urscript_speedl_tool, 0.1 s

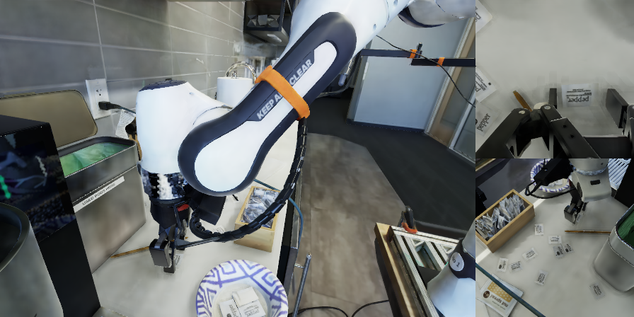R -108 386 356, 0 100 1, -13 1 -99, 55. Camera 400, 2 40 92, 100 -6 0

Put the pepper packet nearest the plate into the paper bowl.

speedl(in_tool([-0.002, 0.001, 0.029, 0.00, 0.00, 0.00]), a=5)
rq_move(98)
